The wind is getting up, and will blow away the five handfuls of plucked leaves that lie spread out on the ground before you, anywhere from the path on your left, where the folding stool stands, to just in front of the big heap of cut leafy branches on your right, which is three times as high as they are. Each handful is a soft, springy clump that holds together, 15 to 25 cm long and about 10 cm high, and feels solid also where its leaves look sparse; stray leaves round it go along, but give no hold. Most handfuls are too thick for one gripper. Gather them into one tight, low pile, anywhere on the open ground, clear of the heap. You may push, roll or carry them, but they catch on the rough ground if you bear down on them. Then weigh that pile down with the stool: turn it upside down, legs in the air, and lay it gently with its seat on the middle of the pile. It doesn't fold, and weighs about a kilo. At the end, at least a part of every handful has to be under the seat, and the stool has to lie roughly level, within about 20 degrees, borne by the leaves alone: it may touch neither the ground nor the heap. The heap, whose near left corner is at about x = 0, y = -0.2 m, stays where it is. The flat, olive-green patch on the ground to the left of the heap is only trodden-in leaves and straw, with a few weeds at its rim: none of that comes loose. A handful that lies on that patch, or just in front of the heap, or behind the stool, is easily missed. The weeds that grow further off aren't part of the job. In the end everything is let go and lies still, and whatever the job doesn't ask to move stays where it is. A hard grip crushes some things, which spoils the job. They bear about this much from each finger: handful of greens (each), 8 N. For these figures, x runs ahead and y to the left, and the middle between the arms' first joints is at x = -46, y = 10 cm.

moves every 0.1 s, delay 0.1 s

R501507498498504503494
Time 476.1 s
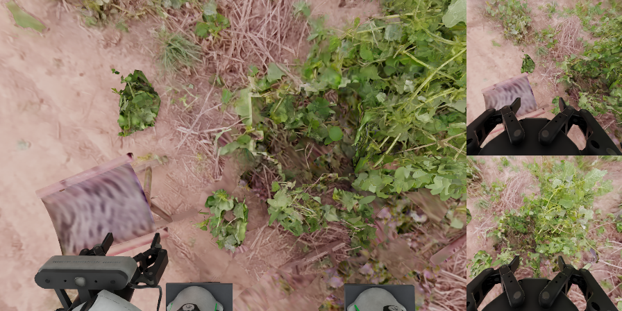C588 R626633217501589546600499501090e608587068 L450632216499588547600502499089e463589066

R501514495496508505494
R502525492493514509495
R504532489490519512500
R505537488489522514500
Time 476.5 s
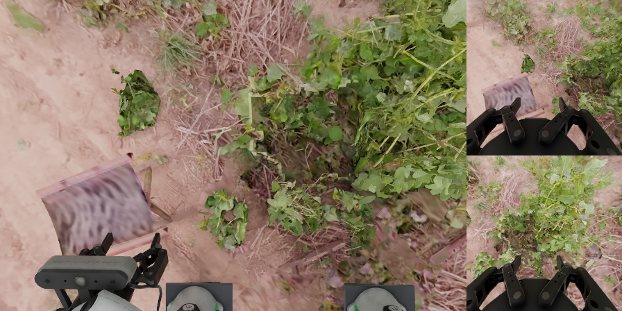C588 R625637215500590543600503494084e607587068 L450632216499588547600502499089e463589066

R506538488488523515500
R506538488488523515500
R505538488487523515500
R505537487487524515500
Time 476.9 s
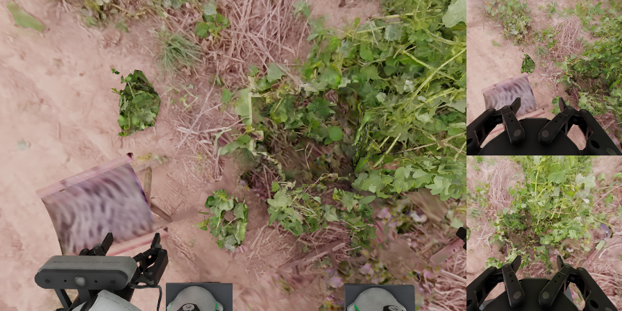C588 R627648212495594534595515472084e604584072 L450632216499588547600502499089e463589066

R504537487487524515500
R504537488488524515500
R504537488488523515500
R504536489488523516500
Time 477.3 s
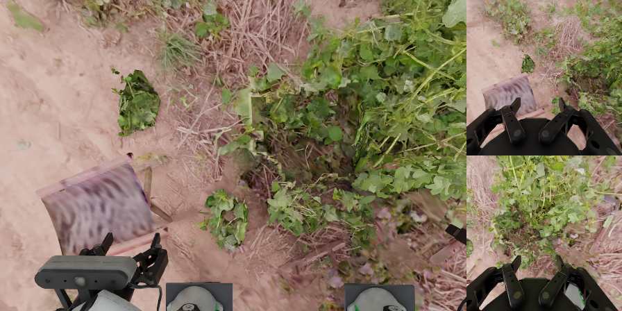C588 R628660208489596524583522450084e602579077 L450632216499588547600502499089e463589066

R504536490488524516500
R504536491488524515500
R505537492488524515500
R505541493489524514500
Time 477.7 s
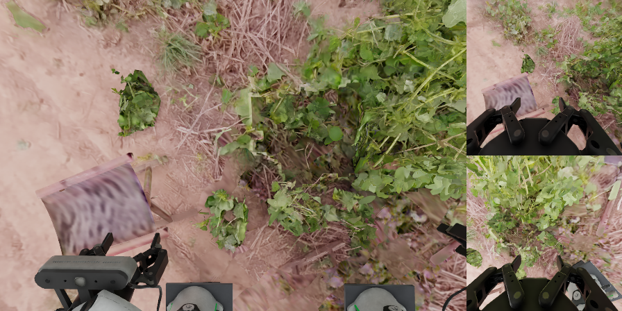C588 R628670204479596516566526430084e602574084 L450632216499588547600502499089e463589066

R506545493489525513500
R506549493489523509500
R506551493489521506500
R505552493489519504500
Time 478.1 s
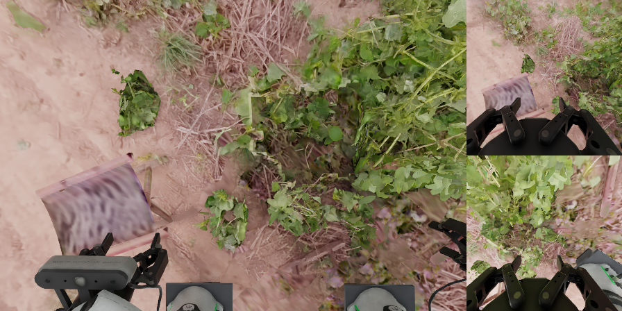C588 R629683201471595512546524415084e604568094 L450632216499588547600502499089e463589066

R504538495492514503500
R505538495492514503500
R505539496492515503500
R505545495492517503500
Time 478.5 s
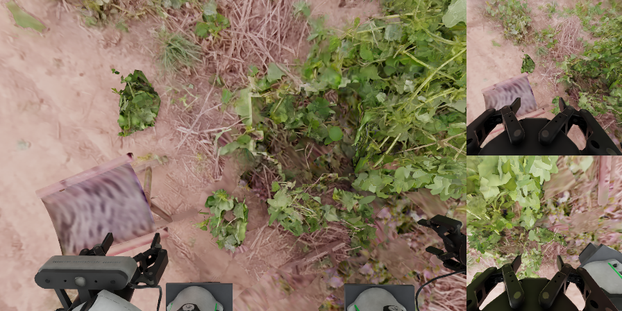C588 R630695199470595507533518407084e608563106 L450632216499588547600502499089e463589066

R504537496493513502500
R504540495492513502500
R503539497492513502500
R502539498492513502500
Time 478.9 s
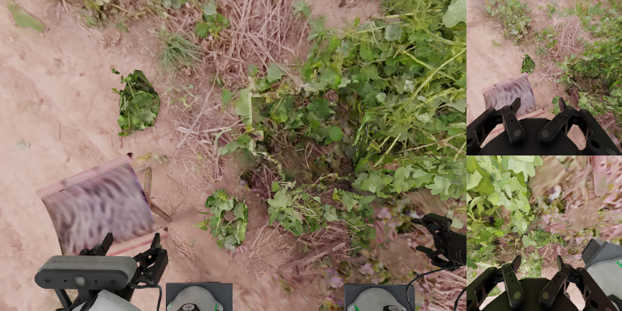C588 R631706197468595505521512403084e612560118 L450632216499588547600502499089e463589066

R502537499492512502500
R502526501494509501500
R503522503495507501500
R503518504497507501500
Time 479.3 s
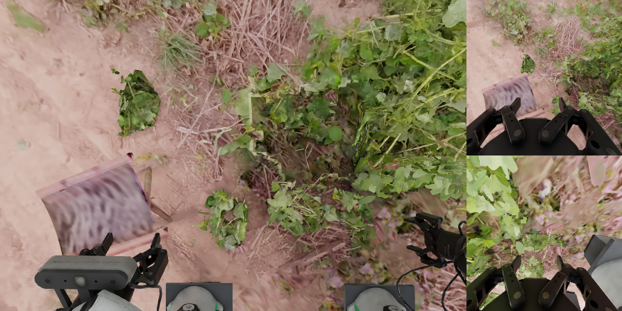C588 R631716195467594502511506401084e617560131 L450632216499588547600502499089e463589066

R502516504497507501500
R502515503498505500500
R502514502498504500500
R502514503498504500500
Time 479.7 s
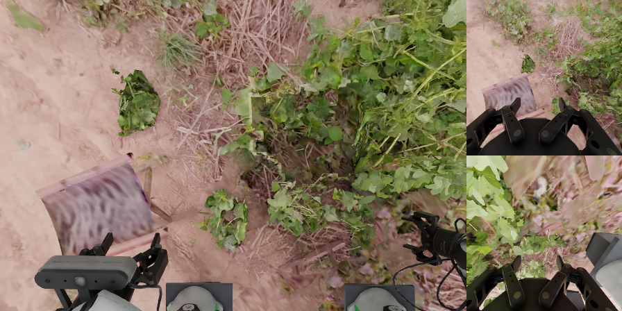C588 R631720195466594501505502400084e619560138 L450632216499588547600502499089e463589066

R502513503498504500500
R503513503499503500500
R503511503
R502509503
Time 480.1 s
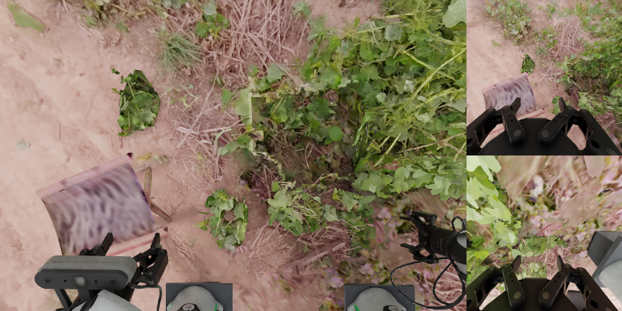C588 R631723194466594500501500400084e620561142 L450632216499588547600502499089e463589066

R502506503
R502504503
R502503503
R501502503
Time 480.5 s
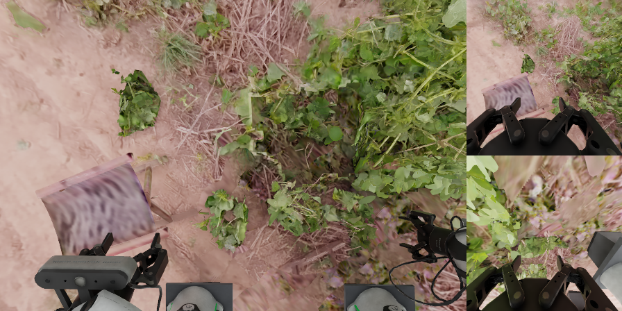C588 R631724194466594500501500400084e620562144 L450632216499588547600502499089e463589066

R501502503
R501502502
hold
hold
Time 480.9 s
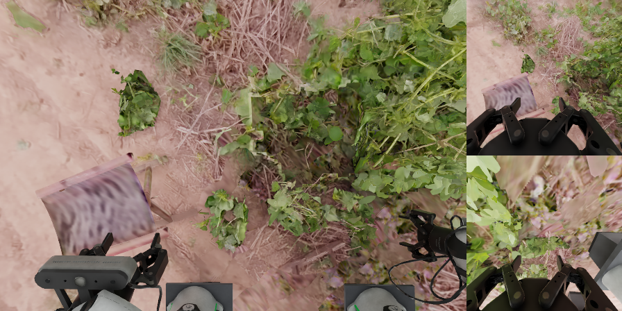C588 R631724195466594500501501400084e620562145 L450632216499588547600502499089e463589066

hold
hold
hold
hold
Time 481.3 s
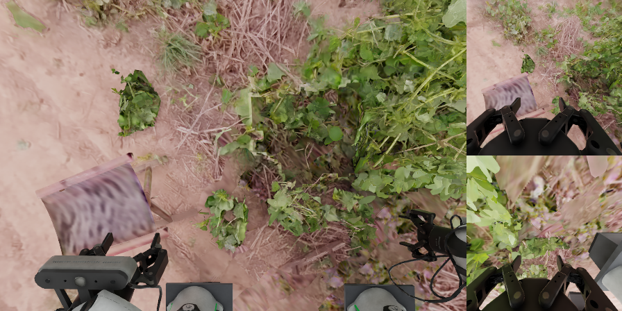C588 R632725195466594500501500400084e621562147 L450632216499588547600502499089e463589066

R498514501501501503500
R497529501502500506500
R499531500501500505500
R501542499499499506500
R500547501499499506500
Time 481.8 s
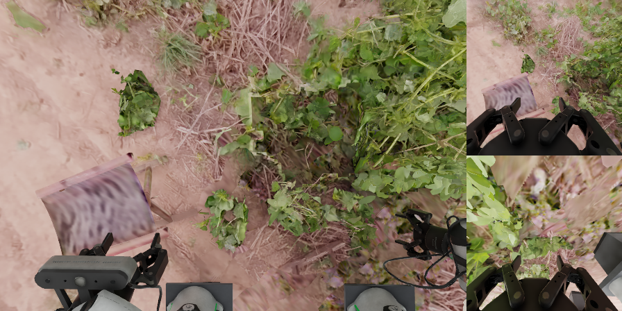C588 R630730195462592504499504400084e622564154 L450632216499588547600502499089e463589066

R498549504500499507500
R496552504501498510500
R494553505502499513500
R495539505502500511500
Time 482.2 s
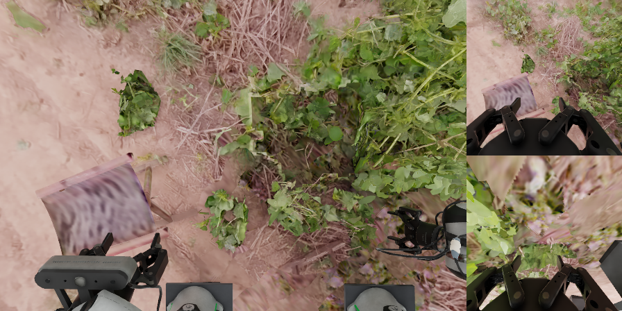C588 R631743195458591504501505400084e627573171 L450632216499588547600502499089e463589066

R496533505502501508500
R495527506502501505500
R493522508502501504500
R492520507502501504500
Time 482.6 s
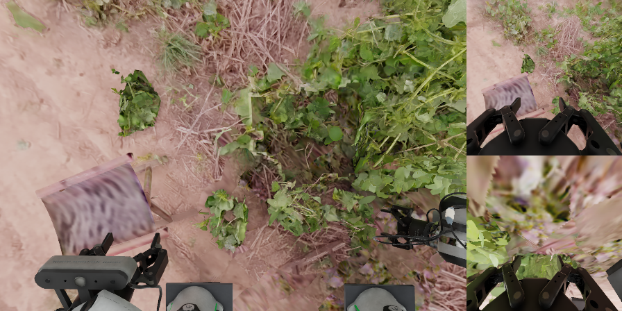C588 R631754195453588504501505400084e634584183 L450632216499588547600502499089e463589066

R494514506501501503500
R495510505501501503500
R496505504501501503500
R496503504502501503500
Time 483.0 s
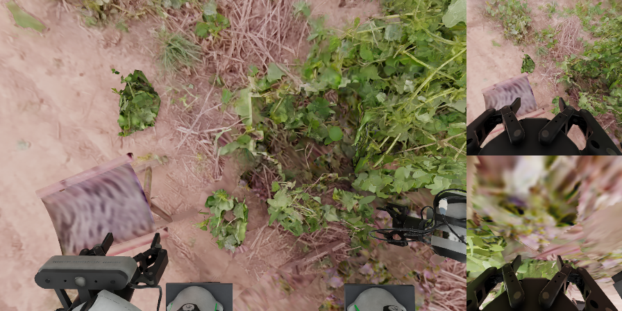C588 R630759196452588504501505400084e635589187 L450632216499588547600502499089e463589066

R493500504502501503500
R489499504502501502500
R482497503502501502500
R476495503
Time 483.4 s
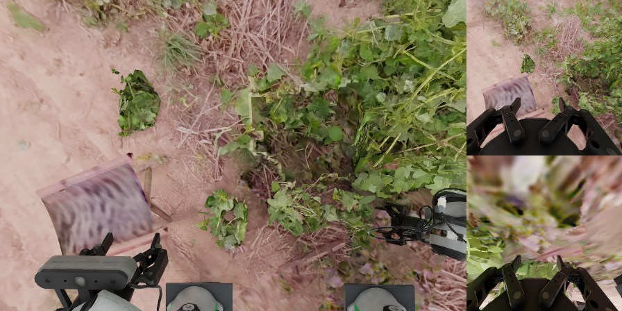C588 R629761196452587505501506400084e636590188 L450632216499588547600502499089e463589066

R471494500
R467493498
R464492496
R462491496
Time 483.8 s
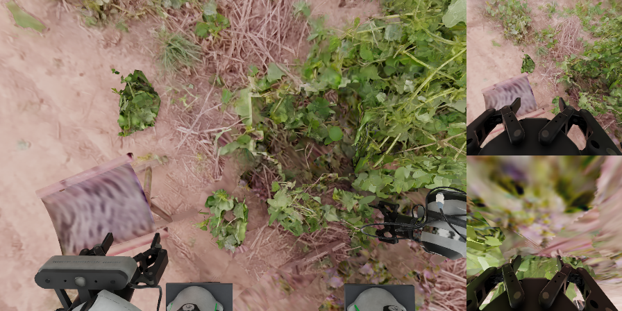C588 R622761198451587507500507400084e634590188 L450632216499588547600502499089e463589066

R461491496
R460491496500498501500
R461491496
R461492497
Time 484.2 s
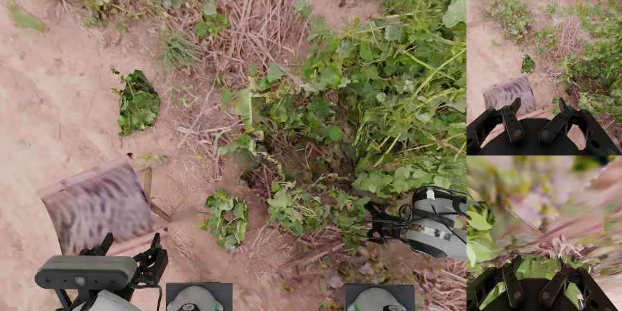C588 R612761198451587506500507400084e630590190 L450632216499588547600502499089e463589066

R461492497
R459493497499498501500
R458493496
R458493496497498501500
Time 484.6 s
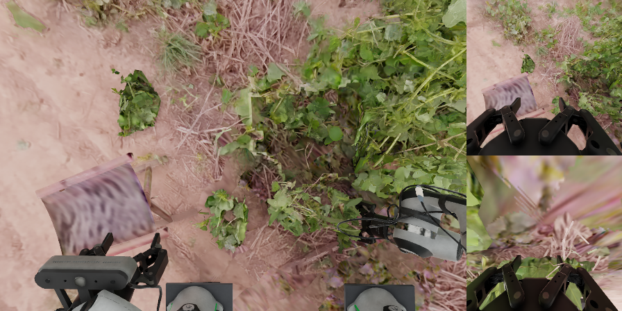C588 R602761198451587506501507400084e626590191 L450632216499588547600502499089e463589066

R461494496497499501500
R463494497497499501500
R464494497497500501500
R464495497496500501500
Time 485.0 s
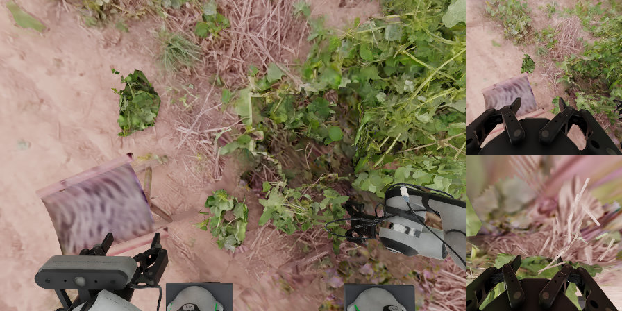C588 R593760198452588504502506400084e621590192 L450632216499588547600502499089e463589066

R458494495496500503500
R451494494495499504500
R444494494495499505500
R436495493495498507500
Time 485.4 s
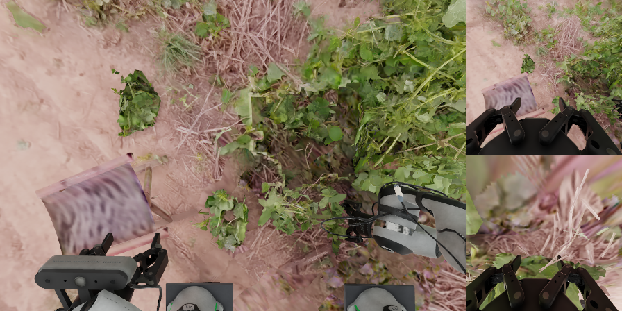C588 R592760198456590503501503400084e618589191 L450632216499588547600502499089e463589066

R431495493495497508500
R426495493494497510500
R427496493495497511500
R428498493496496512500
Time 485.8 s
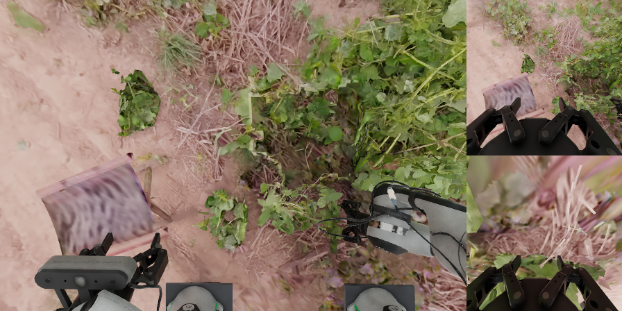C588 R591759198460592501499500400085e615588191 L450632216499588547600502499089e463589066

R427499492496496513500
R429501492496496513500
R429501492496496514500
R429501492496496514500
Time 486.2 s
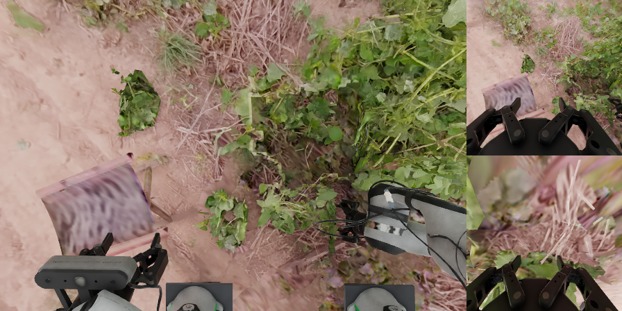C588 R590758198461592500499500400085e614587190 L450632216499588547600502499089e463589066

R429502492496495514500
R429502492496495514500
R429502492497495514500
R429502492497495514500
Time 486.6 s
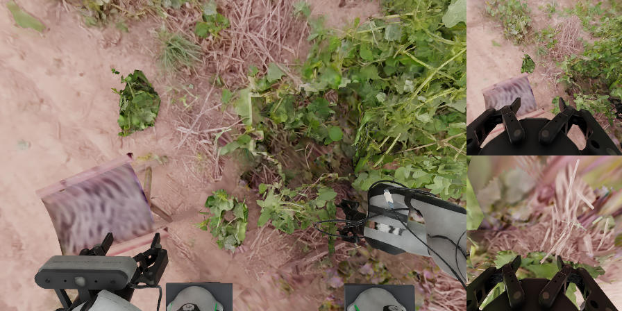C588 R590758198461592500499499400085e614587190 L450632216499588547600502499089e463589066

R426501492496495514500
R426501492496495514500
R426501492496495514500
R426501492496495515500
R426502492496495515500
R426502492496495515500
